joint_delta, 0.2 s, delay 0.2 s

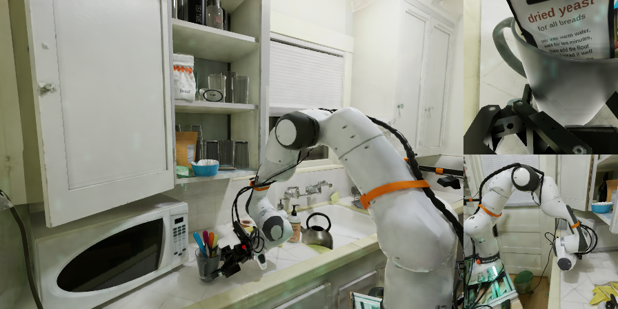R joints -25 36 -9 -126 104 112 19, 564 -136 32, 73 57 -37, 61 -79 0, 77. Camera 179 560 541, 39 -91 -10, -92 -39 0

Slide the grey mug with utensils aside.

R532480518484477509501461
